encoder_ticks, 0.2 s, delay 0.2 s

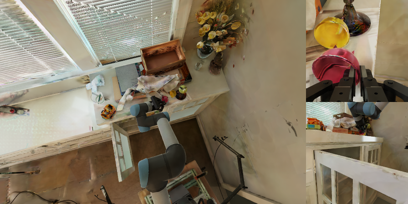R joints -194 -38 83 -149 -142 75, 708 -241 433, -5 -81 -59, -100 8 -3, 5. Camera 423 4 1649, 26 -14 -96, -49 -87 -1
-160,1613,2994,357,427,2898,5

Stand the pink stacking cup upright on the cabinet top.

-163,1487,3015,508,767,3059,0
